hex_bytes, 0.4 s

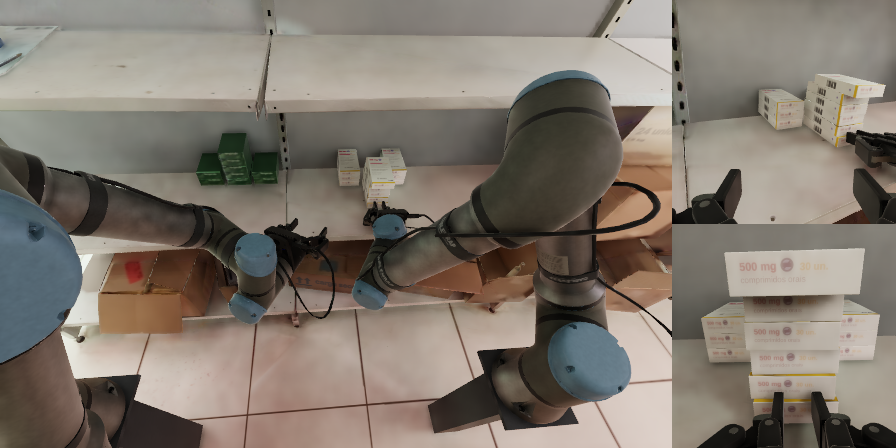R 171 723 673, -8 19 98, 100 0 8, 25. L -45 657 530, 40 18 90, 92 -9 -39, 87. Camera 748, 3 77 63, 100 -4 0

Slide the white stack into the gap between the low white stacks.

83A80591D800800800B57800800800800800800000
